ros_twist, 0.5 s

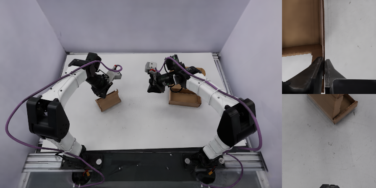R 319 -32 191, 10 81 -58, 99 -14 -2, 0. L 312 206 143, 10 -36 -93, -83 -55 13, 1. Camera -110 9 862, 51 0 -86, 0 -100 0

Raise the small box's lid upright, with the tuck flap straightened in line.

right_twist: {linear: {x: 0.000, y: 0.000, z: 0.000}, angular: {x: 0.00, y: 0.00, z: 0.00}}
right_gripper: {position: 0.000}
left_twist: {linear: {x: 0.000, y: 0.000, z: 0.000}, angular: {x: 0.00, y: 0.00, z: 0.00}}
left_gripper: {position: 0.000}
